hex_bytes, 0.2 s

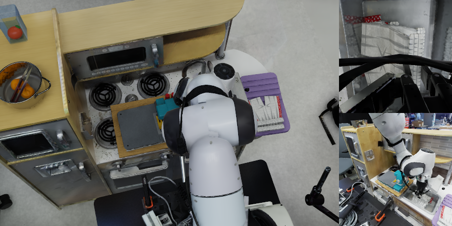R 168 1435 667, -1 100 3, 23 4 -97, 17. Camera 1462, 0 91 42, 100 0 0

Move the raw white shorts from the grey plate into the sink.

7FC84D9187747F67FEFFF
